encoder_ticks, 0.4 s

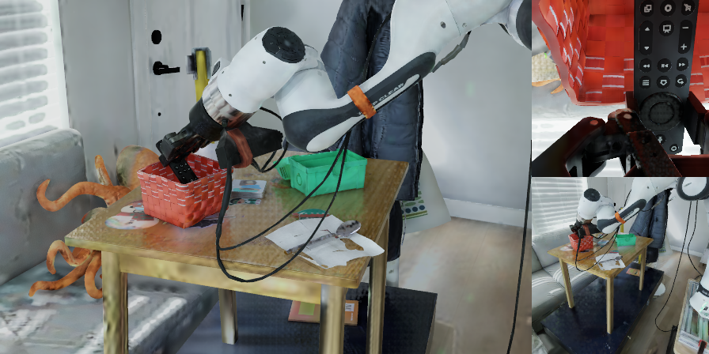R joints 11 26 -2 -92 -53 151 72, 817 95 102, 69 -27 -67, 36 93 0, 35. Camera 300 1217 486, 27 -90 -33, -96 -29 0
2176,2342,2027,1003,1444,3766,2869,35

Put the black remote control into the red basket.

2179,2356,2023,1018,1433,3768,2879,54
